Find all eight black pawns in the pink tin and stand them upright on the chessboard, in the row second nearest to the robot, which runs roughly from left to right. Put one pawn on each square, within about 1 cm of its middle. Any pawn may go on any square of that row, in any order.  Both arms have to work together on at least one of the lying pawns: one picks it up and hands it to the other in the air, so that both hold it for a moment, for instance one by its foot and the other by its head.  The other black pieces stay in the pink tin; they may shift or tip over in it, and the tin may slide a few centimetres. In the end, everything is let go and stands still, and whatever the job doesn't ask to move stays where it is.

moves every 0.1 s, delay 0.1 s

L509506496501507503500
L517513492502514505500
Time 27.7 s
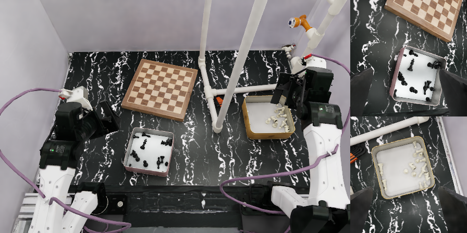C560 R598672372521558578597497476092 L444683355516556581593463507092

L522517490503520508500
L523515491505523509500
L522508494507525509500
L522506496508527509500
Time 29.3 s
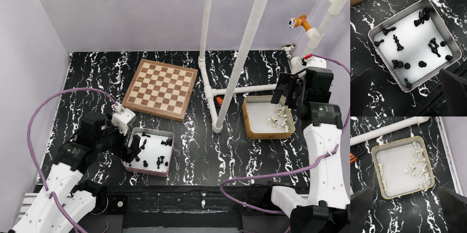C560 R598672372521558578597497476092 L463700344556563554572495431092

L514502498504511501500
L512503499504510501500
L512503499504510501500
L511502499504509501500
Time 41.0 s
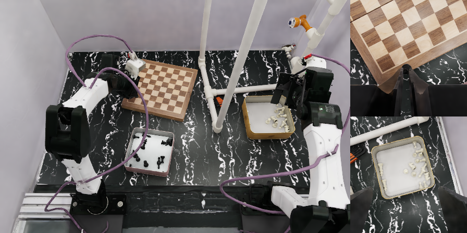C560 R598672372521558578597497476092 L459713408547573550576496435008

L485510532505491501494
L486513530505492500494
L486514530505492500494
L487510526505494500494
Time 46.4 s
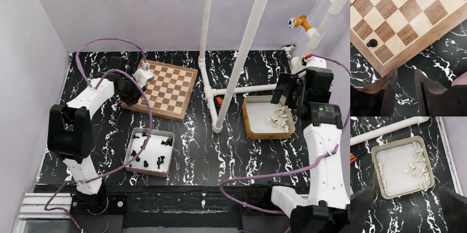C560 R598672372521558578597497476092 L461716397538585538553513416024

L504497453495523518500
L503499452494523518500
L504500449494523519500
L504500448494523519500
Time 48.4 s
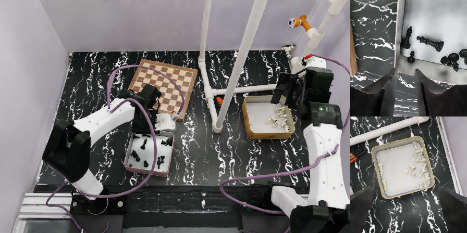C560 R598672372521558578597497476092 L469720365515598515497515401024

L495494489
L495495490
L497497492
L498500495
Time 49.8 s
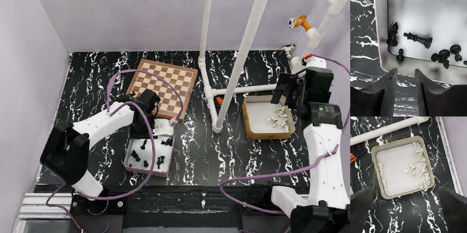C560 R598672372521558578597497476092 L466725360511599511495511401024

L499523515503497498500
L499518514504497498500
L499515513504498498500
L499514512503498498500
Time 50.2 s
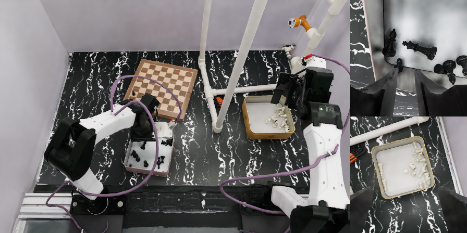C560 R598672372521558578597497476092 L465731362511599512497512401024

L499510511502499498500
L499510510
L500510509
L499512507
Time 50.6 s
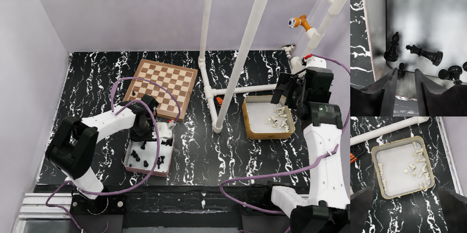C560 R598672372521558578597497476092 L465733363512598513497513401024

L499512507
L499509506
L501506507
L501504506
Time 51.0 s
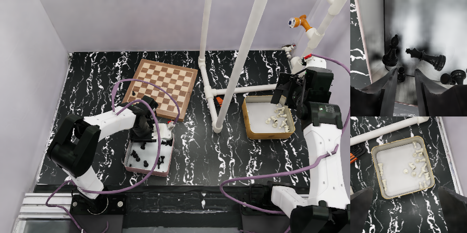C560 R598672372521558578597497476092 L464736364512598513497513401024

L501503505
L500503505
L500503504
L501503504
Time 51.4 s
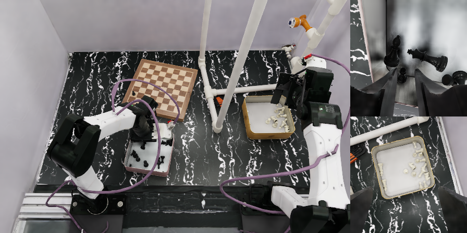C560 R598672372521558578597497476092 L464736364512598513497514401024

L502502502
L502501501
hold
hold
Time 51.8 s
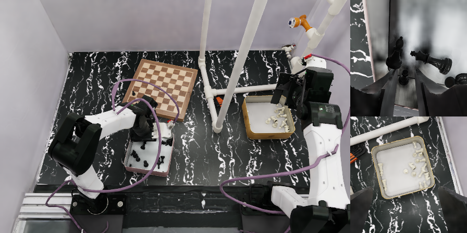C560 R598672372521558578597497476092 L464737365513598514498514401024

hold
hold
hold
hold
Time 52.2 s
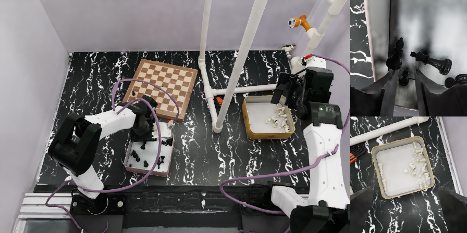C560 R598672372521558578597497476092 L465737365513598513498514401024

L500499500500500501476
L500499500500500501476
L500499500500499500485
L500499500500499501494
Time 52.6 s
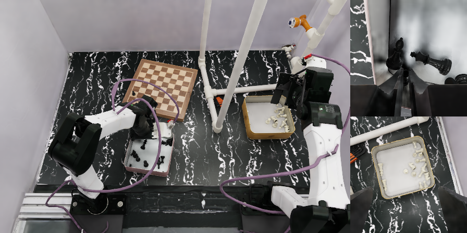C560 R598672372521558578597497476092 L465737365513598513498514401008

L500499500500500501494
L500499500500500500494
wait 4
L504488496
L509476493
L515456492501499499494
L521439494503498497494
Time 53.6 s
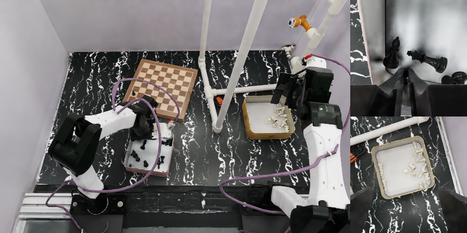C560 R598672372521558578597497476092 L465735364512599511498512401008

L517440508506494490494
L510450518507490484494
L502469525506487480494
L501479531506487477494
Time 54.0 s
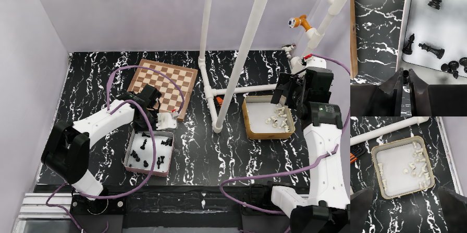C560 R598672372521558578597497476092 L470719367521596518505518402008

L506481536509488473494
L511480539513489471494
L512480539515489469494
L511483536514489470494
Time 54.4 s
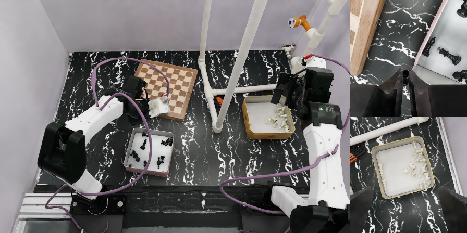C560 R598672372521558578597497476092 L468717377538588528523520405008

L511485535514490470494
L512483536515490469494
L512482536515490469494
L511479537516489469494
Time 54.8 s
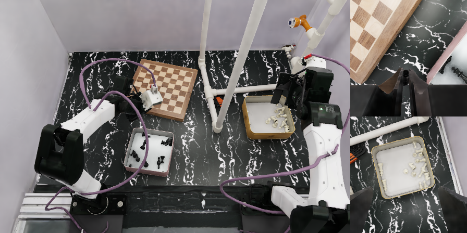C560 R598672372521558578597497476092 L468718384552576539540519410008

L511475539517489469494
L510475539518489469494
L508476540518490469494
L507479541517490470494
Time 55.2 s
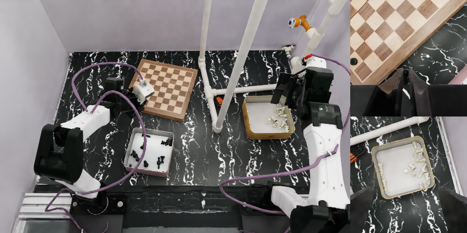C560 R598672372521558578597497476092 L469716393563556554556516419008

L506481543516490470494
L505479544517489470494
L503480547518489470494
L501480548519489470494
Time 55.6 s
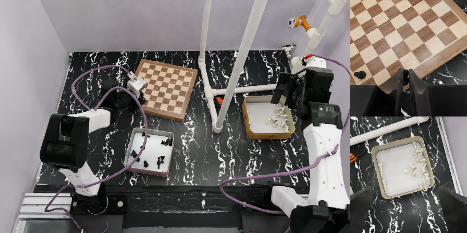C560 R598672372521558578597497476092 L470718404566536566569506428008

L501478537517492478494
L501483526516494482494
L501483520516496487494
L500491517515496489494
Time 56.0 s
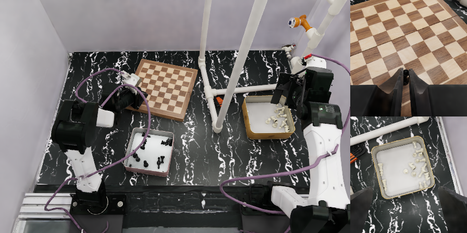C560 R598672372521558578597497476092 L470720413566520573575498433008

L498499513511496491494
L497497510510497493494
L497491508510497495494
L496489507510498497494
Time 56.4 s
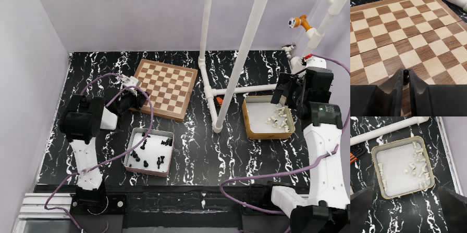C560 R598672372521558578597497476092 L471726415565514574575495434008

L496491506509498497494
L496494505508498498494
L496496504507498498494
L496498503505498499494
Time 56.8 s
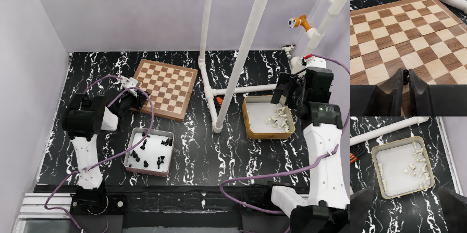C560 R598672372521558578597497476092 L471726415565511575575497434008

L496498502504498499494
L495498502503498499494
L496498502503498499494
L495498502502498499494
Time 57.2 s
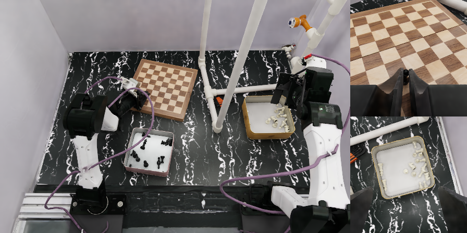C560 R598672372521558578597497476092 L471726416566509575575498434008

L496498502502498499494
L495498501
L496498501
L496498501
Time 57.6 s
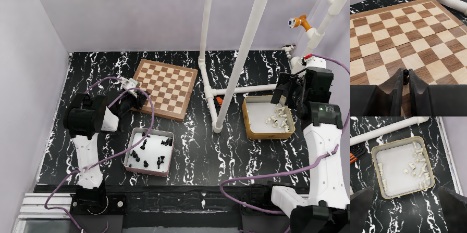C560 R598672372521558578597497476092 L471726416565508575576498435008

L497498501
L499498500
hold
hold
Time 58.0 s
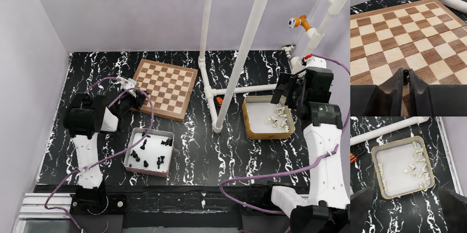C560 R598672372521558578597497476092 L470726416564508576577498436008

hold
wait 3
L501499500501500500518
L501499500501500500518
L501499500500500500516
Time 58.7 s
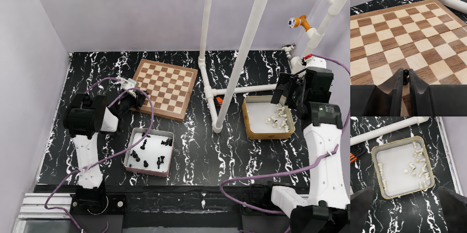C560 R598672372521558578597497476092 L470725416564507577577498436023

hold
hold
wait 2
L500488499
L500474499
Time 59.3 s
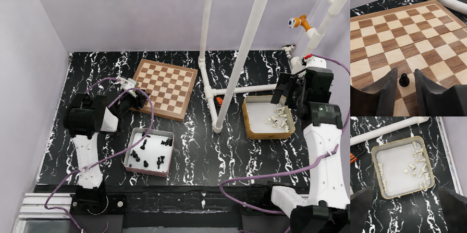C560 R598672372521558578597497476092 L470725416564507577577498436024

L503464491493498502500
L505453484489496504500
L509466472482494507500
L511487464476492509500
